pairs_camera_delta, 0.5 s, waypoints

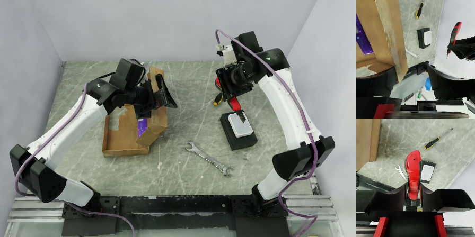R 176 -82 836, -22 9 97, 89 -39 24, 34. L -50 -33 823, 57 2 82, 78 -34 -53, 89. Camera 958, 1 -52 -85

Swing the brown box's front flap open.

R: position x=+0 y=+0 z=+0 grip=-34 | L: position x=+2 y=-9 z=+5 rotation rx=+1.6 ry=-0.6 rz=-1.4 grip=-1
